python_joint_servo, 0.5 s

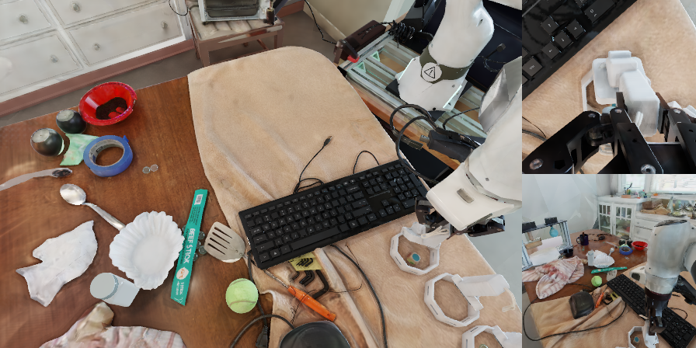R joints 13 5 16 -144 12 149 -11, 404 244 107, -5 14 -99, -47 87 14, 28. Camera 772 128 638, -32 -34 -88, -74 67 1
arm.servo_j([0.221, 0.090, 0.276, -2.509, 0.215, 2.599, -0.194])
arm.gripper.move(0.028)

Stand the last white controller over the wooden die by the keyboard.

arm.servo_j([0.223, 0.106, 0.273, -2.484, 0.185, 2.583, -0.162])
arm.gripper.move(0.000)
